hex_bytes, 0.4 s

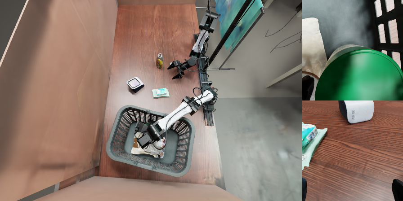R 146 1013 603, -88 37 -30, -32 0 95, 91. L -32 981 157, -24 93 27, 38 -16 91, 85. Camera 1072, -1 94 35, 100 1 0

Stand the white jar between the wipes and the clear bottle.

8008008008008008001907FD8018057F48018034F1
